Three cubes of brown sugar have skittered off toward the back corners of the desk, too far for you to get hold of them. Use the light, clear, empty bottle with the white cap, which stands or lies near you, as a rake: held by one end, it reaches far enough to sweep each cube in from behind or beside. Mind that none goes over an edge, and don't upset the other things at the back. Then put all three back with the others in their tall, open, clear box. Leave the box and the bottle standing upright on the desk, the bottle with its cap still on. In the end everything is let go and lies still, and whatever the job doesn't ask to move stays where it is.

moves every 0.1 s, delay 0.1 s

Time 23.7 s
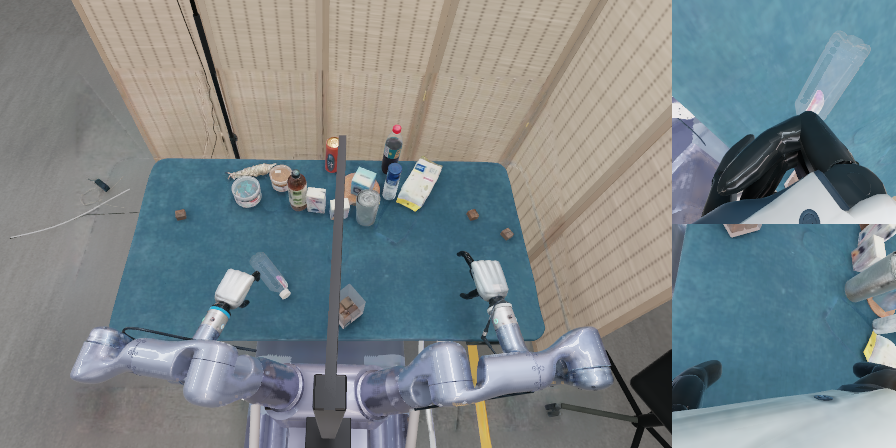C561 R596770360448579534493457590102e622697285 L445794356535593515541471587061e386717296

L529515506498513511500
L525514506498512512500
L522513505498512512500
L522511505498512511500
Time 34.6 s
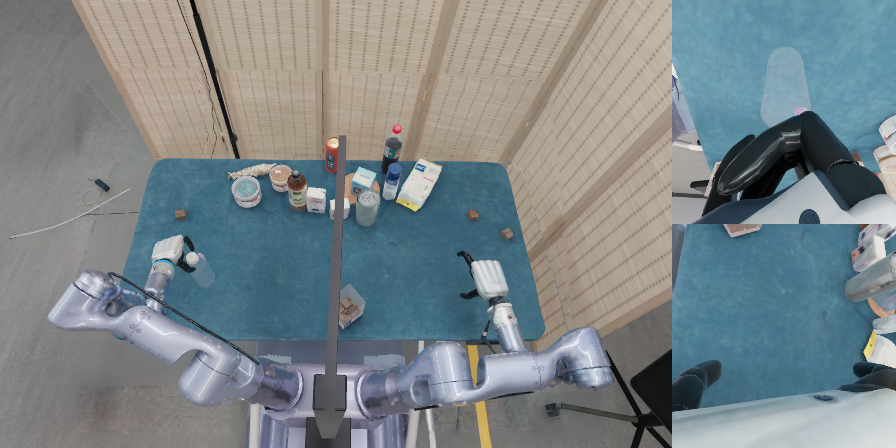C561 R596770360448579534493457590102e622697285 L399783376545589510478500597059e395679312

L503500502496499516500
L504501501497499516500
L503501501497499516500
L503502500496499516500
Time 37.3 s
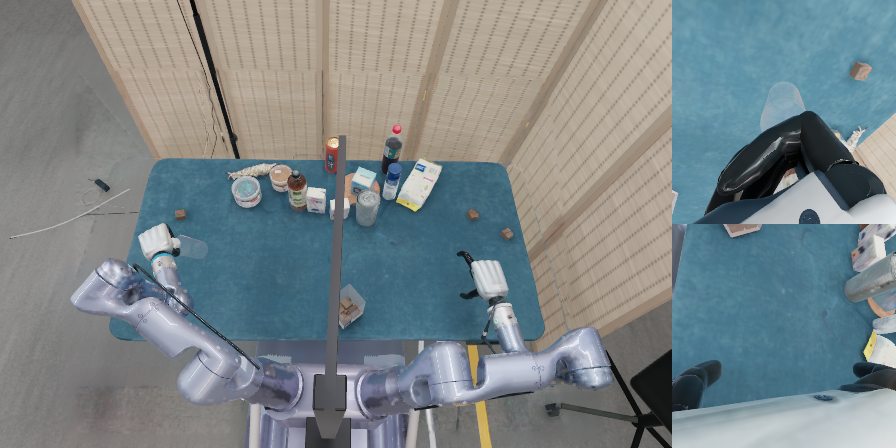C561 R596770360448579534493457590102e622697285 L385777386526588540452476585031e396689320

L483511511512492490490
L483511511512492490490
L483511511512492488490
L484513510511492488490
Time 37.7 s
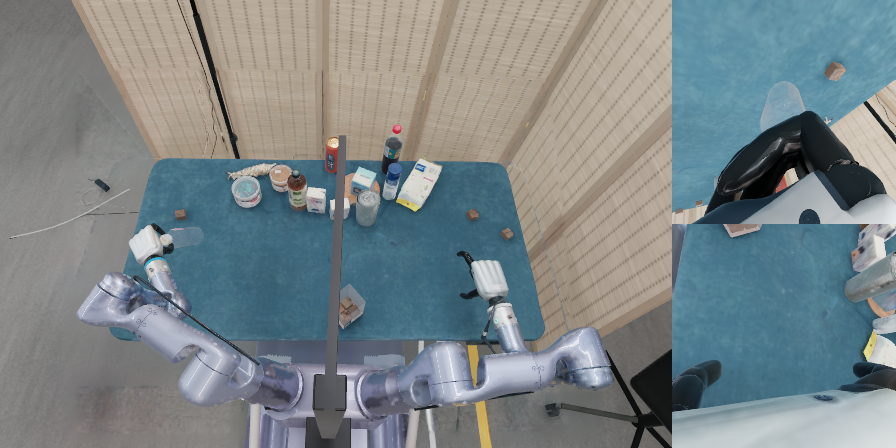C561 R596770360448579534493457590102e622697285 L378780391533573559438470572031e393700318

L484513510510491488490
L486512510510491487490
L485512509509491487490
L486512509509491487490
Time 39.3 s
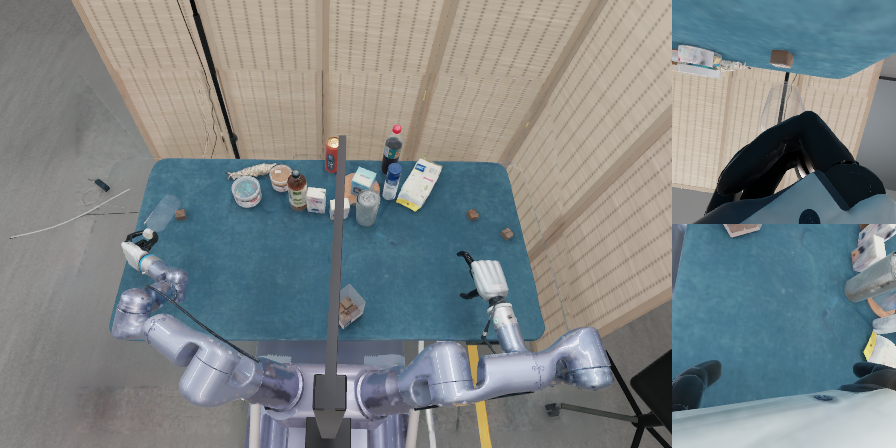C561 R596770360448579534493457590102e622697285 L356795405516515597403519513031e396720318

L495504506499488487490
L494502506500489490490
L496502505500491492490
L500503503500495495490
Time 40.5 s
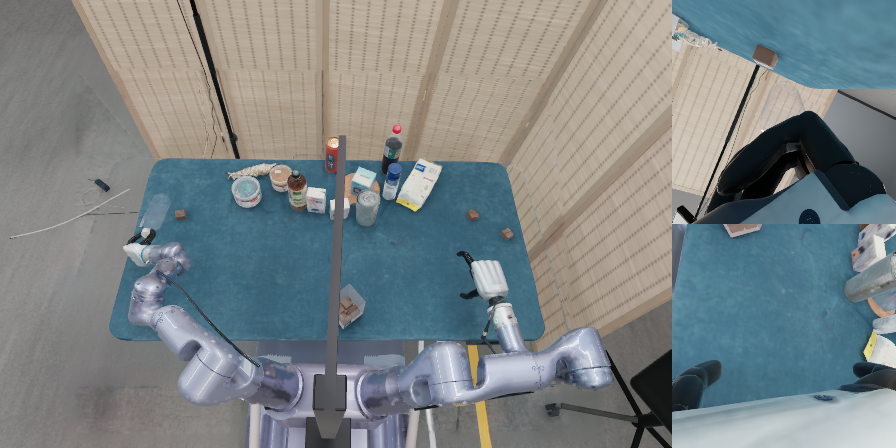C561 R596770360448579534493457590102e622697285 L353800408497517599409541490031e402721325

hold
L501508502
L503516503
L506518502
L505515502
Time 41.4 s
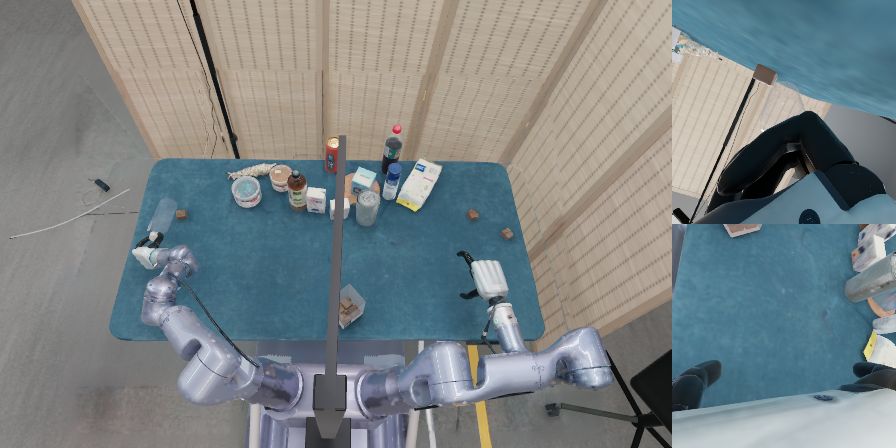C561 R596770360448579534493457590102e622697285 L356807408496517599410543489031e406726326

L503500500500517506490
L506500501500518505490
L507500501500518503490
L507501501500519503490
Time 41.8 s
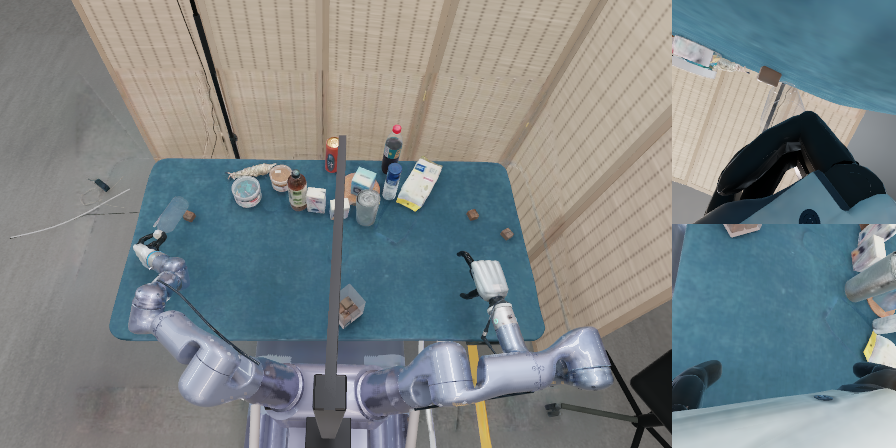C561 R596770360448579534493457590102e622697285 L360806410519515597408537512031e400725321

L507501500500519502490
L507501499499519502490
L510501497499519501490
L513503493499519500490
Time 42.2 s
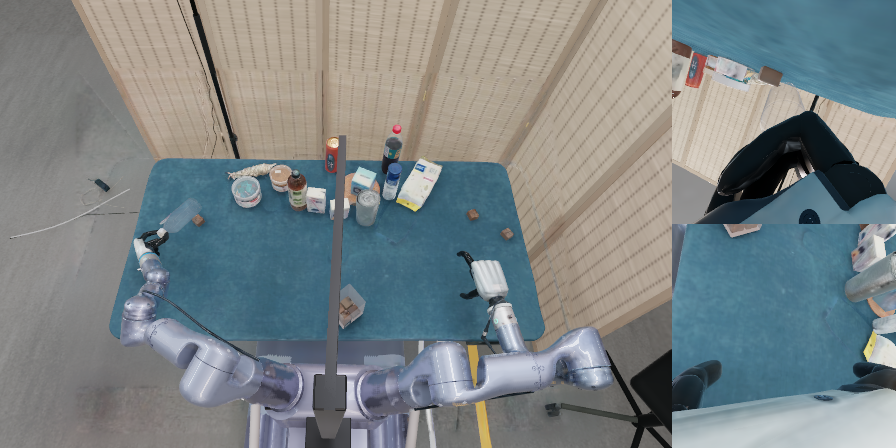C561 R596770360448579534493457590102e622697285 L363806411544515588414535537031e397727314

L518505487498519499490
L520505482497517498490
L520503479497516497490
L521501477497515496490
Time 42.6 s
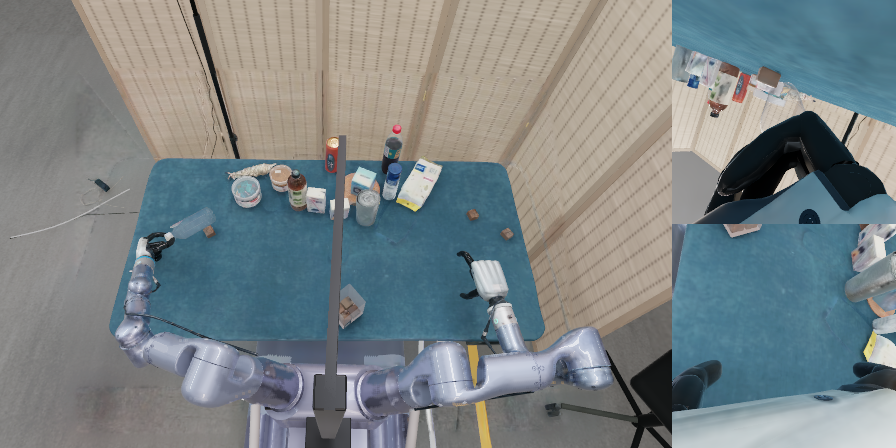C561 R596770360448579534493457590102e622697285 L370806406566517573427537558031e395733303

L519501474497510496490
L517501475497506497490
L511501479497503499490
L502496490
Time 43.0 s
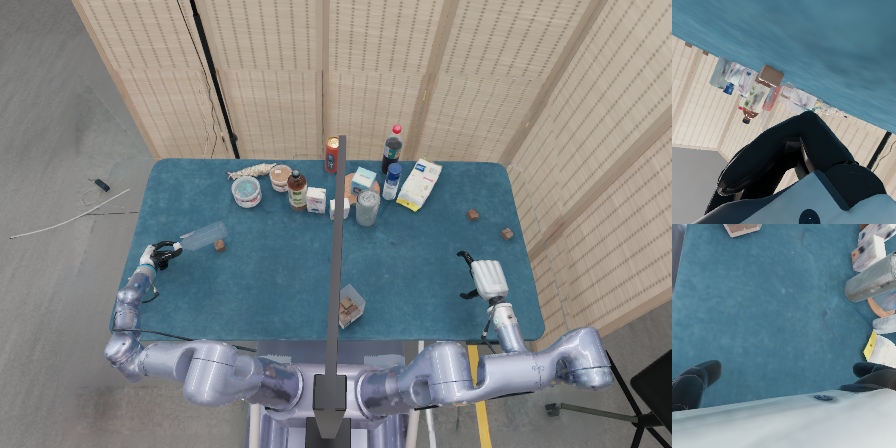C561 R596770360448579534493457590102e622697285 L379806396576515563437543565031e392732296

L497492499
L496480504
L497471505
L497480504
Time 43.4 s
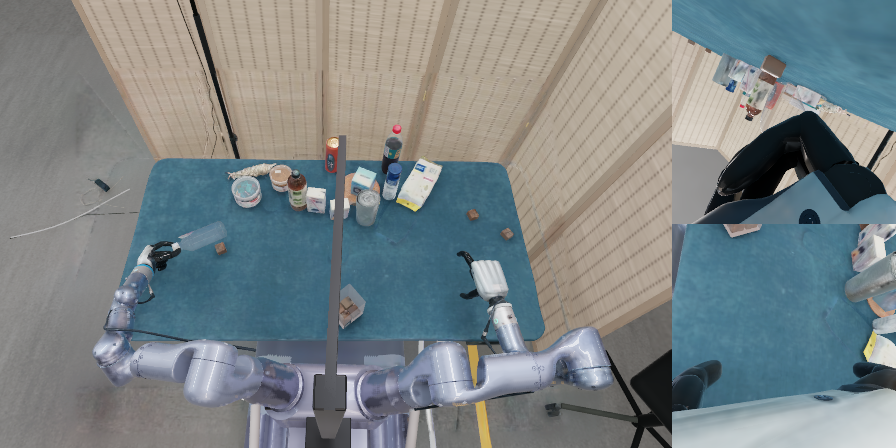C561 R596770360448579534493457590102e622697285 L378801396576516563438544564031e389726294

L497494501
hold
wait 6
L506490501500502501490
L511480503501504503490
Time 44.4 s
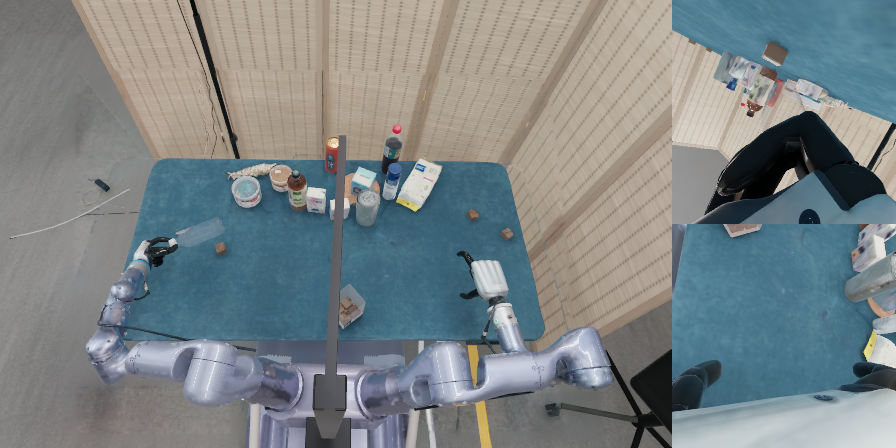C561 R596770360448579534493457590102e622697285 L378797396577516562438543565031e387720295

L517477507502506507490
L523481508502507509490
L521486507502506507490
L520488507503507508490
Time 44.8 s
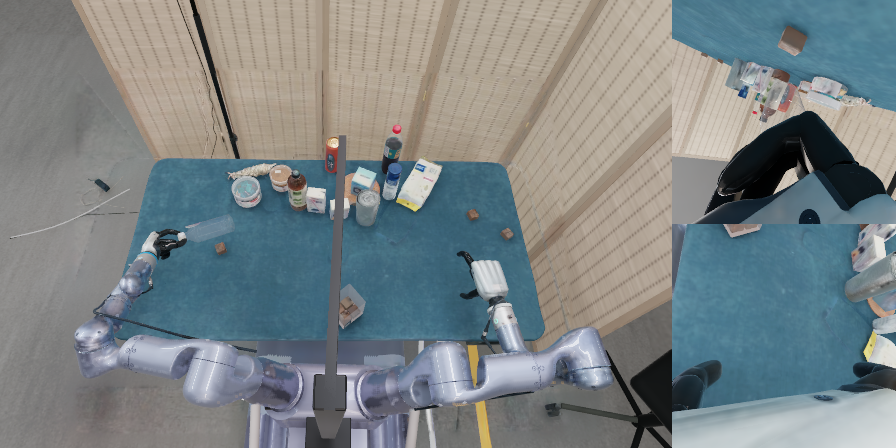C561 R596770360448579534493457590102e622697285 L386790398580521556440538570031e385711297

L526489507503509510490
L524491506502508508490
L522491506502509509490
L527492506503511511490
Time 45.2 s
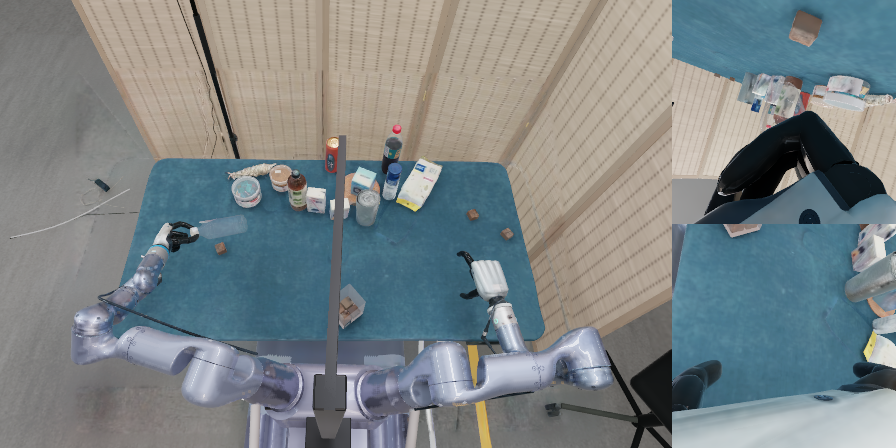C561 R596770360448579534493457590102e622697285 L397786401583530546446528579031e386703302

L522493506503507507490
L521494505503507508490
L527494504503510511490
L523494505502508507490
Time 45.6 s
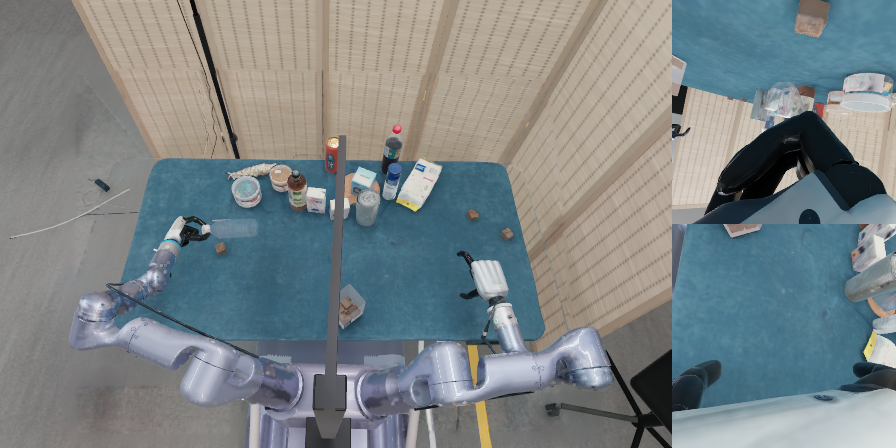C561 R596770360448579534493457590102e622697285 L408784402584540536454519587031e388699308

L521494504503507508490
L527495503503510511490
L524495504502508506490
L522495504503507507490
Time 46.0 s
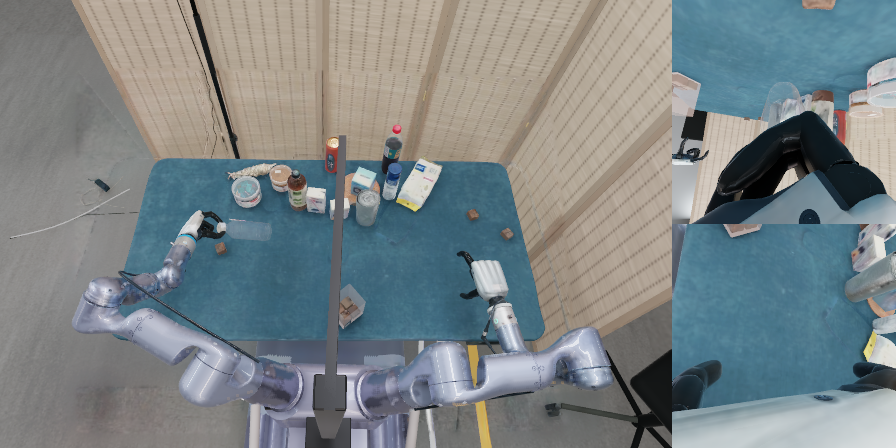C561 R596770360448579534493457590102e622697285 L419783403583549526464511593031e392695314

L528496502503510511490
L525495503503508507490
L522495503503507507490
L528497501503510510490
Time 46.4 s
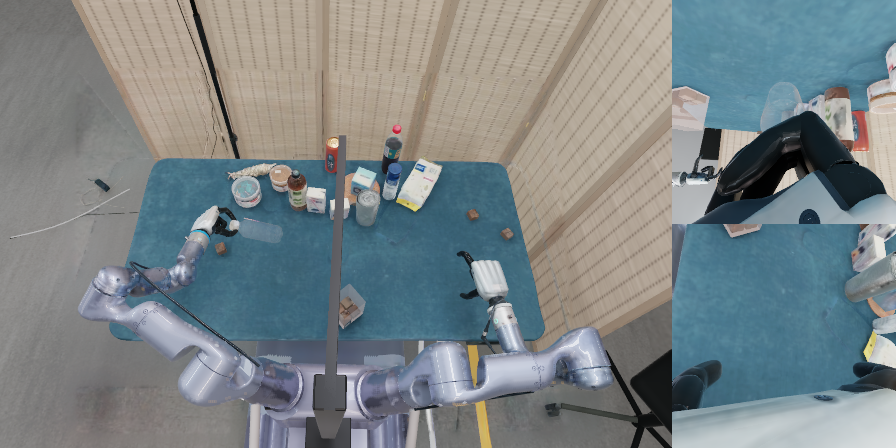C561 R596770360448579534493457590102e622697285 L428781404579559518475504597031e395693319

L526496501502508506490
L523497501502507507490
L529498499503510511490
L526496500503508506490
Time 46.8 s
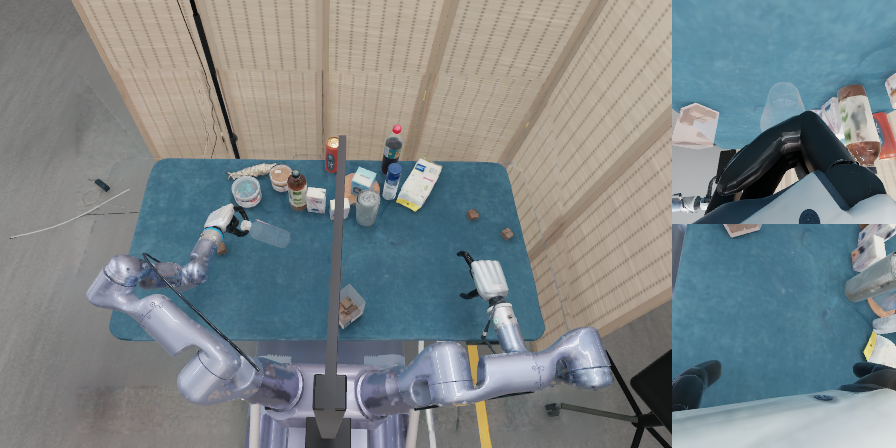C561 R596770360448579534493457590102e622697285 L439781404572569510488498599031e400691325

L524497500502507506490
L528498499503510511490
L526497499502508507490
L523498498502508507490
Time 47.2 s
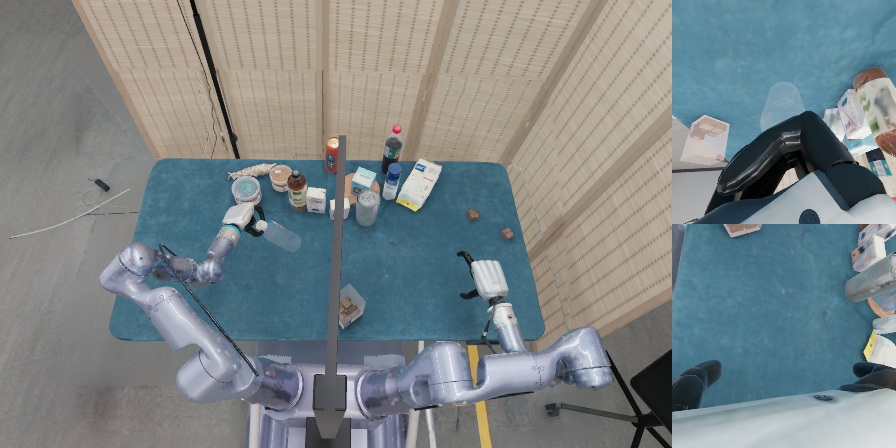C561 R596770360448579534493457590102e622697285 L449780403565576504500494600031e405689330

L527499498503510511490
L535498496504513511490
L531498496504513511490
L526499496503513512490
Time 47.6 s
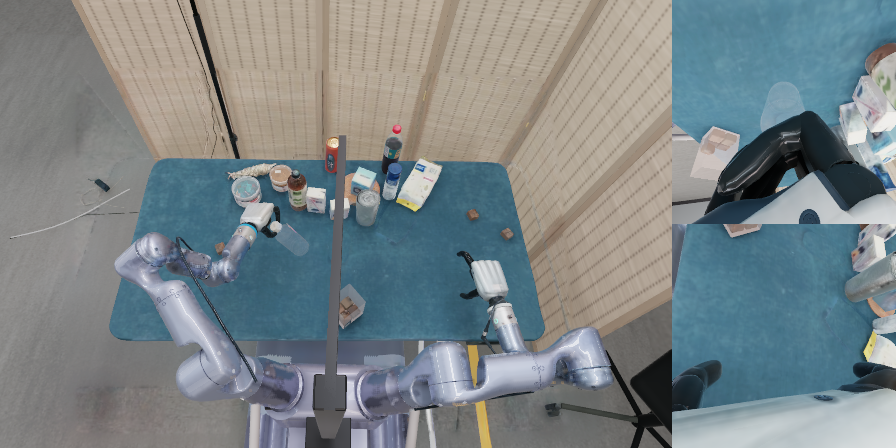C561 R596770360448579534493457590102e622697285 L461779402551586498518491598031e413687336

L525499497503513512490
L523499496503513512490
L522500496503513512490
L520500496503513512490
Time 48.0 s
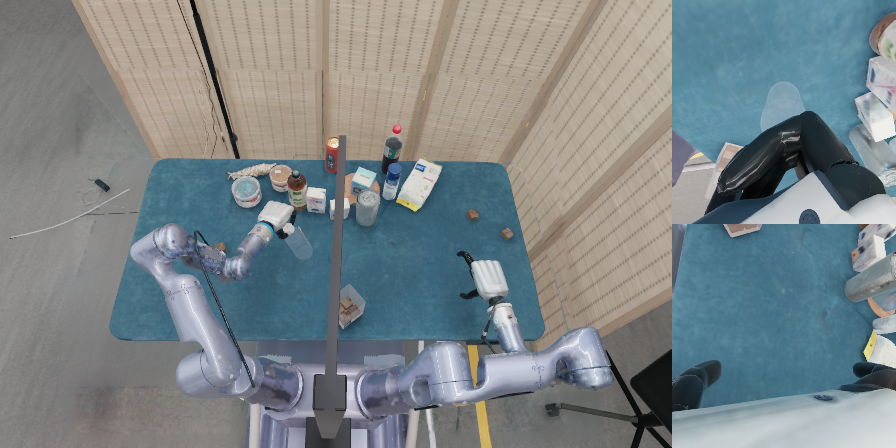C561 R596770360448579534493457590102e622697285 L471779400533594494538492592031e421685339

L519500496503512512490
L518500496503511511490
L517501495502510509490
L511501496501506506490
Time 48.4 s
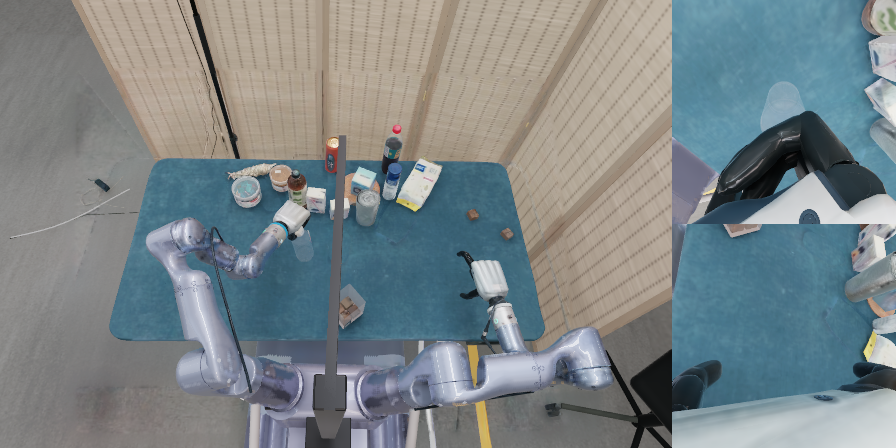C561 R596770360448579534493457590102e622697285 L478779399516599494555497584031e429682342

L508503498501504503490
L507505499501503503490
L506504499501503503490
L504501500
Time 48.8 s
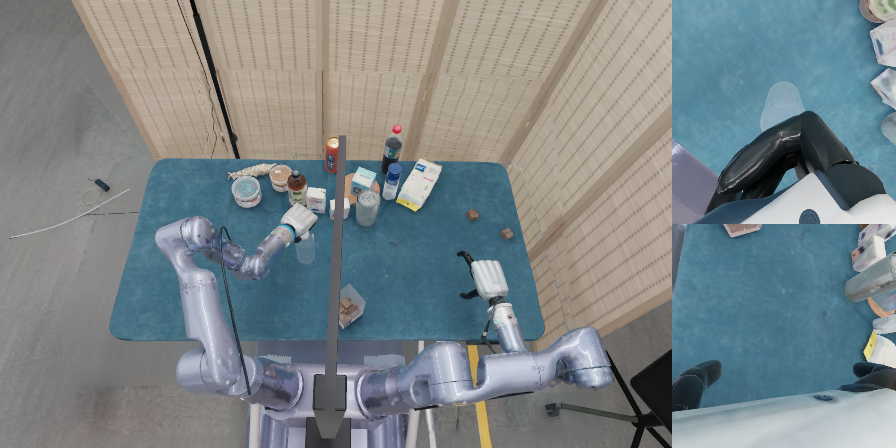C561 R596770360448579534493457590102e622697285 L482781397509599494560499580031e433682343

L501503501
L500505502
L500506501
L499505501
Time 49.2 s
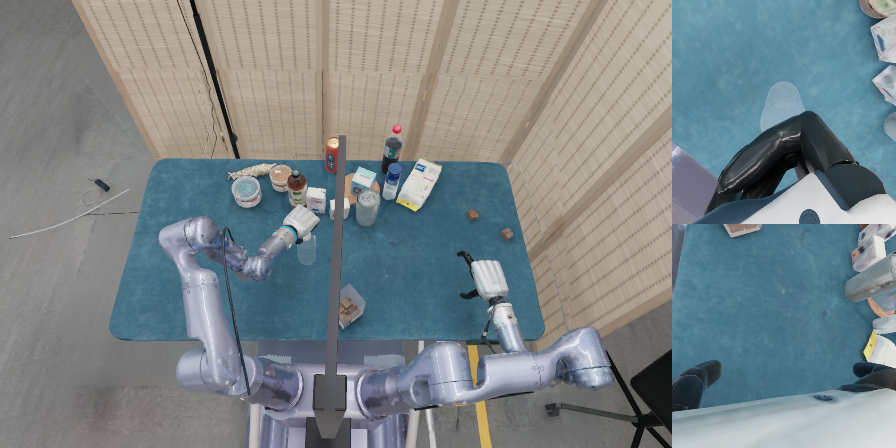C561 R596770360448579534493457590102e622697285 L483783397509599494561500579031e434683343

L499503501501500500535
L499503500500500500535
L499502499499500500523
L500500501500500500506
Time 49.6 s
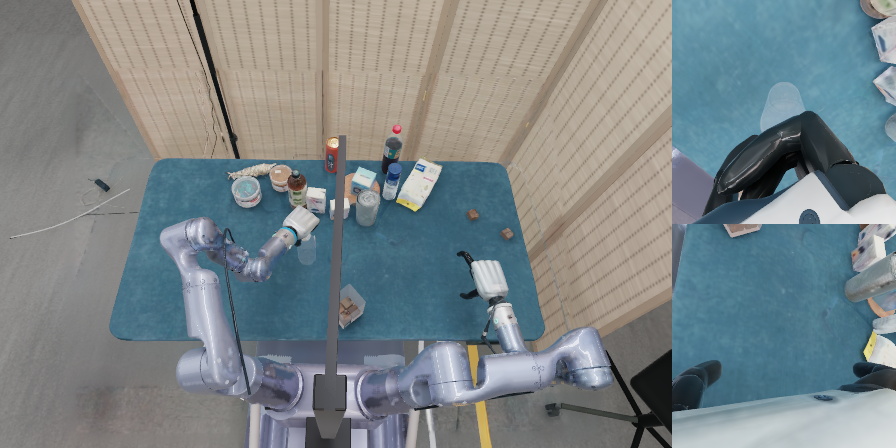C561 R596770360448579534493457590102e622697285 L483784397509599494561499579052e434685344

L500499502
L500499502
hold
hold
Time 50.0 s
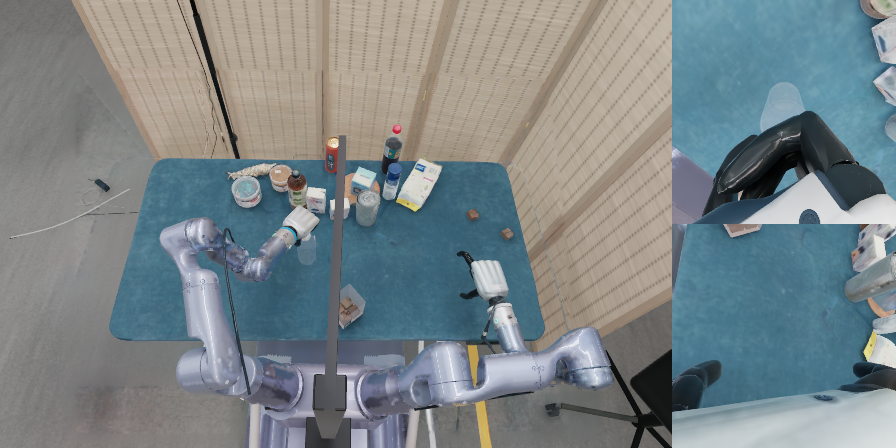C561 R596770360448579534493457590102e622697285 L482784397509599494561499579053e434684344

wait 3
L499489501
L498478501
L485485508500498499508
L473498513500497499508
L471505512500497500505
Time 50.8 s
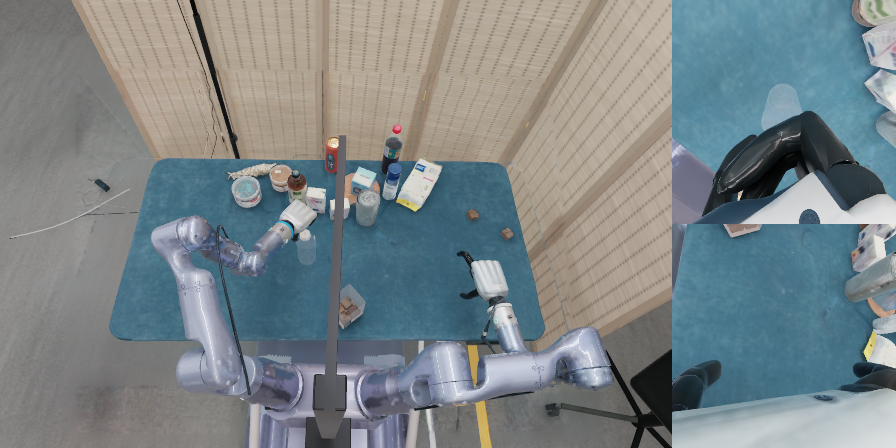C561 R596770360448579534493457590102e622697285 L481778399510599495560498580056e432680342

L472507510500496500500
L469509509499495499500
L465510510499494499500
L477507506500496500500
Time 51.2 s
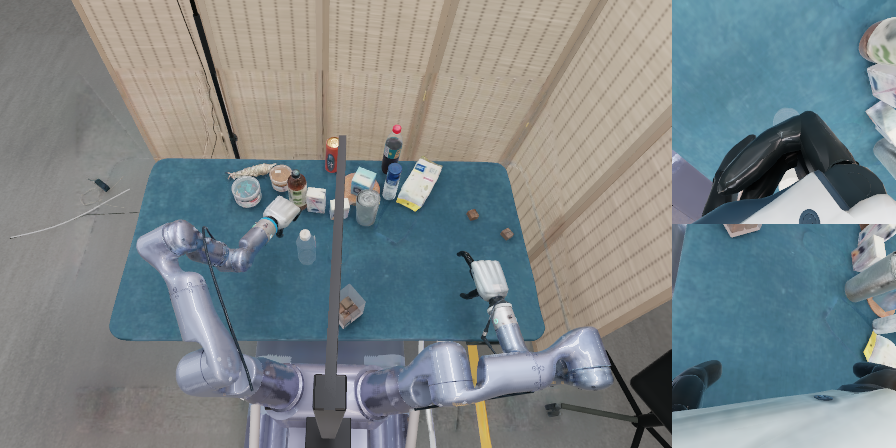C561 R596770360448579534493457590102e622697285 L467781404511599495554498584058e424683340

L478507504500495499500
L472510505500493498500
L464512506499491499500
L466513504499490498500
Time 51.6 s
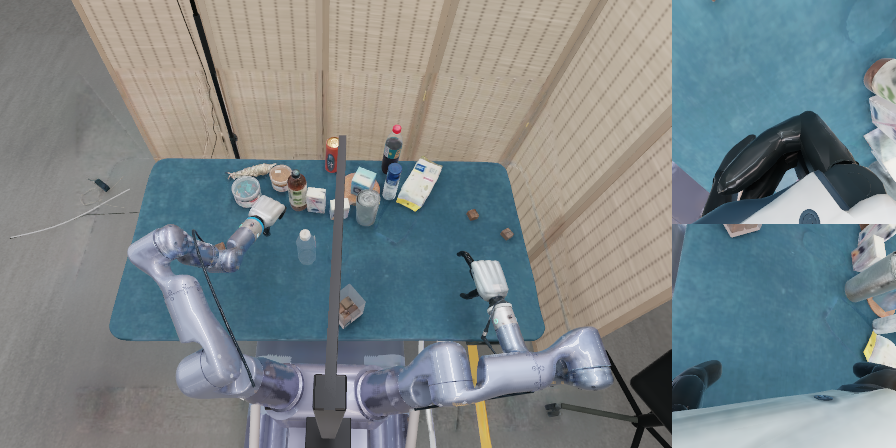C561 R596770360448579534493457590102e622697285 L458784407513599496548497588058e419685339

L466514503499488497500
L469514501499489498500
L469513500500489498500
L468514500500488497500
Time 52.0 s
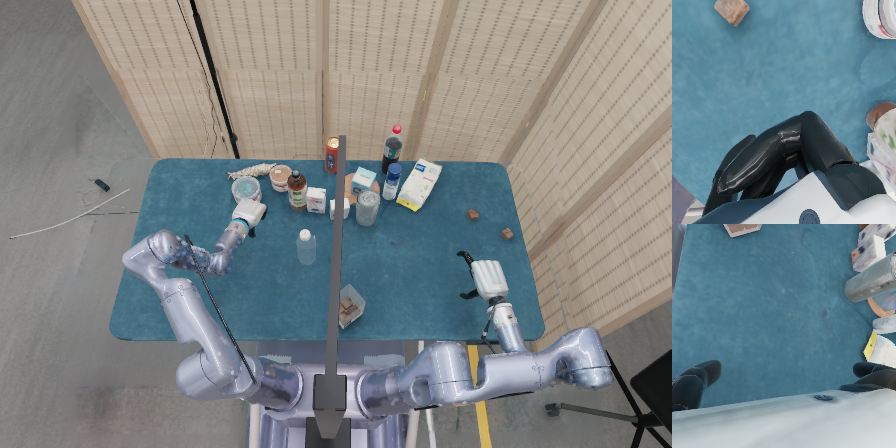C561 R596770360448579534493457590102e622697285 L443789409517598498532496595058e415690338

L470514499499489497500
L471514498499488497500
L469516497499486497500
L476513497499489498500
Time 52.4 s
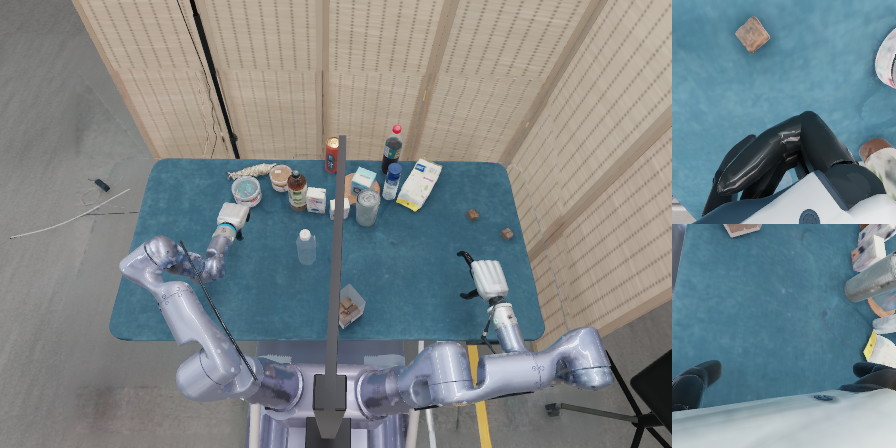C561 R596770360448579534493457590102e622697285 L430794409522598501515495599058e412695337

L478513496499488498500
L475515496499485496500
L474517494499483495500
L476516494499483496500
